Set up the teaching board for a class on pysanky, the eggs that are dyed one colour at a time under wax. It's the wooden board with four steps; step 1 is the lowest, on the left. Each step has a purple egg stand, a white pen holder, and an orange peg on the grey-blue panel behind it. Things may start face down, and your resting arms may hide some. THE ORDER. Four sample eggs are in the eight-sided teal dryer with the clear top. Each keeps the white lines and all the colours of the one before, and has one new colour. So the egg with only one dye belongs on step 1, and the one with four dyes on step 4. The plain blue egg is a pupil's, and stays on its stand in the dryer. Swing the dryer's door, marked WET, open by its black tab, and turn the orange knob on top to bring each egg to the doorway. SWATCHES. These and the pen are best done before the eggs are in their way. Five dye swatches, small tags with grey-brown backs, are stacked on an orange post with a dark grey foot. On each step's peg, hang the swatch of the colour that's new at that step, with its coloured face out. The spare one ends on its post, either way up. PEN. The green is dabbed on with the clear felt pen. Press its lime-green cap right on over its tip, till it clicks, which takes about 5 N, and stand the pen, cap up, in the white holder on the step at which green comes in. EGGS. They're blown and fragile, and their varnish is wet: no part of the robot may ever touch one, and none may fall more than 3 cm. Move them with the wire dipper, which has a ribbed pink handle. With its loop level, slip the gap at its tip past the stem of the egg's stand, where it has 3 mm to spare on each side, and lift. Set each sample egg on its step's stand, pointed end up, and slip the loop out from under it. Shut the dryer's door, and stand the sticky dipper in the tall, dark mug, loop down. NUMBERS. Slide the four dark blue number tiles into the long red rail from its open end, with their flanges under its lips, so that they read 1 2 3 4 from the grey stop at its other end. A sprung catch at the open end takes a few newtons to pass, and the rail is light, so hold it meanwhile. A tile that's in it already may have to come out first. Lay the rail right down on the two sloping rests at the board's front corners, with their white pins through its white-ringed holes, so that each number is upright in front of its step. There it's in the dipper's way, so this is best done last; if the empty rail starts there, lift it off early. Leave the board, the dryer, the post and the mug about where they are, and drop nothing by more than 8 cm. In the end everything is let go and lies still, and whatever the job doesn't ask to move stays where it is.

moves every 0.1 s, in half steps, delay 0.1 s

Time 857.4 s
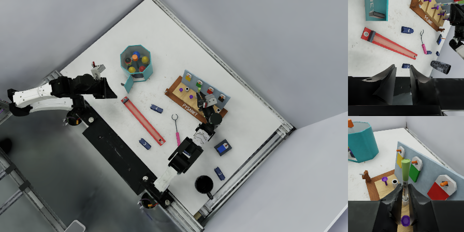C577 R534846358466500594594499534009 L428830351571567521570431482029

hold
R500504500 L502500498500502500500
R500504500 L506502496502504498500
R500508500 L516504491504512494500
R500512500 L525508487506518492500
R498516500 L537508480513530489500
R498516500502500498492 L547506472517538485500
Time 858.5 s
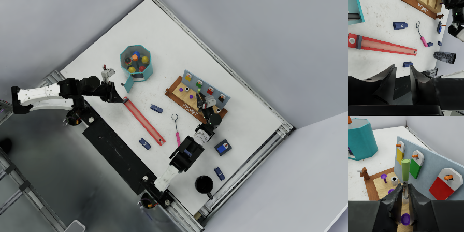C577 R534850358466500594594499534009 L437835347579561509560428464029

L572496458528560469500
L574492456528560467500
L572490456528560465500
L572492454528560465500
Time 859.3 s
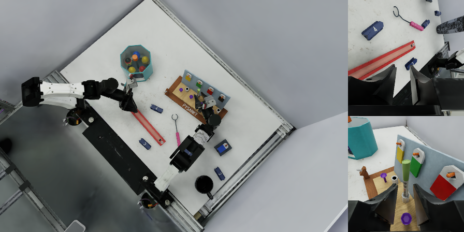C577 R534851358466500594594499534031 L457843337584549477521432430029

R500494502 L572478454526562459505
R500492502 L576468454526562457505
R500494500 L578466454526562455500
R502496500 L573470452526562455500
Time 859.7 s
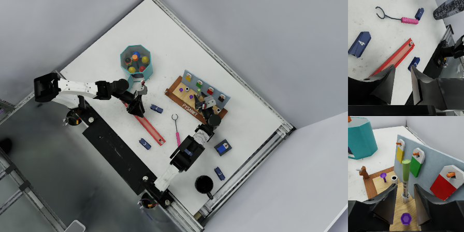C577 R534851358466499594594498534032 L466847331580545459496437422033

R502496496 L569476451526562457500
R504498494 L566480453526562459500
R507498482 L566484453524562461500
R509496472 L564486453524562463500
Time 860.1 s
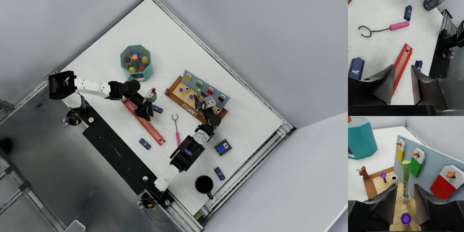C577 R534851358466499594594498534032 L476848326572539443467447422034

R515488449494504502500 L560492453524562465500
R519476433492508502500 L555498453524562467500
R518454421490512499500 L544504454521560473500
R521434413488516497500 L536510456519556479500
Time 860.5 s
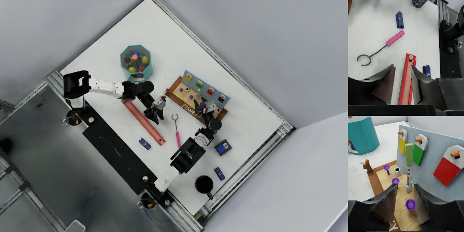C577 R534854351467502594594503533032 L488848320562536430441463429034

R524438423488516495500 L522510461517548485500
R514444425484518497500 L518510465515544487500
R506456426480518501500 L514510467513542489500
R502464416474522505500 L518512465513544489500
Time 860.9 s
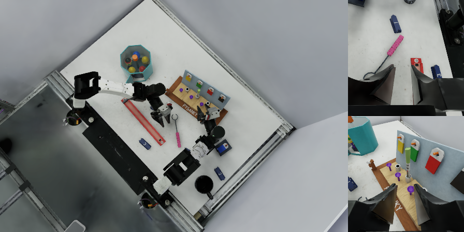C577 R537844339475507597597504525032 L495849316551537422425475439034

R507472436480518503500 L507510472508534492500
R507472434478520503500 L504510470508534494500
R504478430476520505500 L504510470508536494500
R502476414470524508500 L516506467510540493500
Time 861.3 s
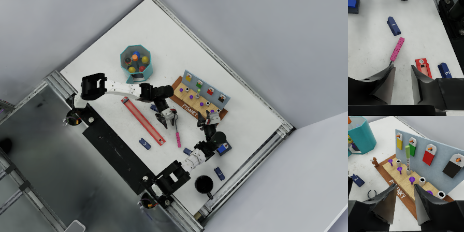C577 R538838330483515597599507516032 L499851313542540418416484449034

R502474428476520505500 L508506470506534494500
R500472426476520505500 L498514470506532498500
R500476424474520507500 L493516472506532500500
R503470412472524507500 L504514468506534496500
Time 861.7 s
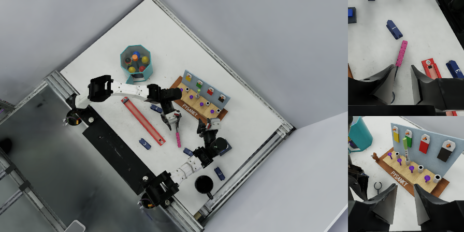C577 R539834319493525596599511505032 L504853311534543416409491459034

R506462428478520501500 L497512472504530498500
R503452432480518499500 L489516471502528500500
R499456436480516501500 L485516475500526502500
R501462432478516501500 L491514476500526500500
